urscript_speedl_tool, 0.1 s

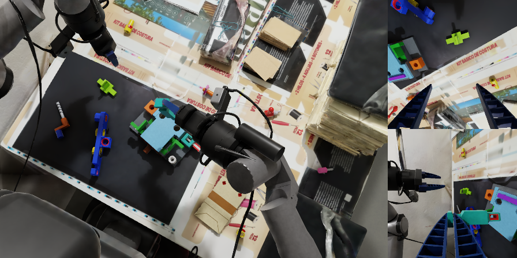R -68 724 222, -67 42 61, 40 90 -18, 10. L -241 783 395, 6 100 -6, -55 8 83, 78. Camera 971, 0 98 22, 100 0 0

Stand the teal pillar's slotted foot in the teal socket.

speedl(in_tool([0.000, -0.003, -0.002, 0.00, 0.00, 0.00]), a=5) # right
rq_move(255) # right
speedl(in_tool([0.000, 0.000, 0.000, 0.00, 0.00, 0.00]), a=5) # left
rq_move(63) # left
